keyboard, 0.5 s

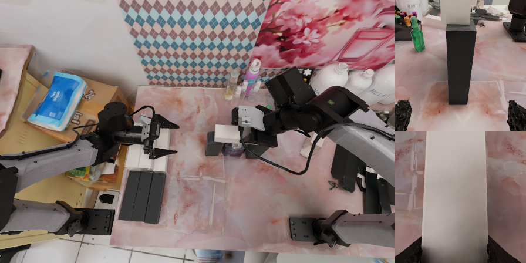R 128 536 196, -53 85 4, 7 0 100, 39. L -80 584 200, 97 24 -3, -3 0 -100, 83. Camera 725, -1 93 36, 100 1 0

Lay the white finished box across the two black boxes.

R> d4 r5 e1 z44
